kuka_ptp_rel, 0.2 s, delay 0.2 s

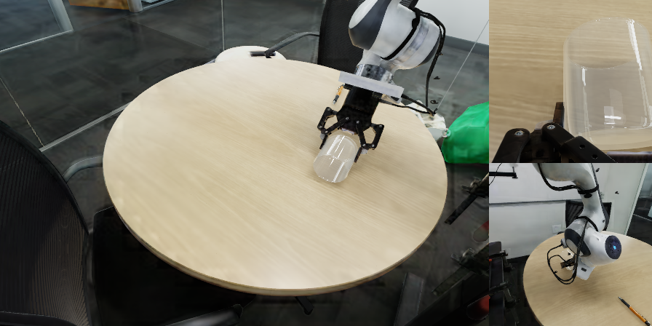R joints -30 47 12 -113 45 132 29, 517 -20 34, 0 71 -70, 100 0 0, 81. Camera 445 538 512, 37 -61 -70, -85 -53 1

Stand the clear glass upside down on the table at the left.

PTP_REL {A1 3.31, A2 -4.60, A3 -0.45, A4 -3.80, A5 -0.53, A6 3.98, A7 3.16}
GRIP(40.8)
